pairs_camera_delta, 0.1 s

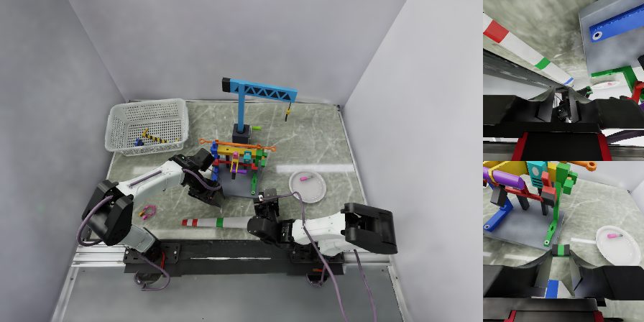R 90 143 929, -7 -73 68, 99 -14 -4, 36. L -86 151 904, 31 55 77, 47 -80 38, 32. Camera 952, 2 -50 -86

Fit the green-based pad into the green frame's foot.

R: position x=-11 y=-24 z=+13 rotation rx=+1.2 ry=-0.9 rz=+10.7 grip=-36 | L: position x=+16 y=-14 z=+20 rotation rx=+5.4 ry=-2.4 rz=-0.2 grip=-1
